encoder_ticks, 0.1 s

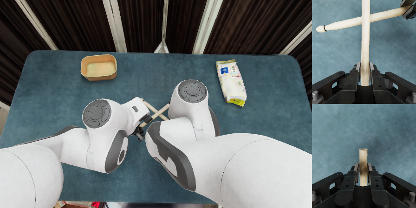R joints 7 2 6 -151 1 153 97, 419 -150 103, 0 1 -100, -77 64 0, 16. L joints -19 6 -13 -151 -22 170 -4, 412 -1 107, 16 -20 -97, -79 -61 0, 14. Camera 223 -67 837, 37 0 -93, 1 -100 1
2131,2073,2118,330,2055,3794,3154,16,1830,2114,1898,331,1799,3980,2005,14

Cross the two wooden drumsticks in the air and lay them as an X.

2131,2073,2118,330,2055,3794,3154,0,1825,2125,1898,333,1799,3994,1996,0
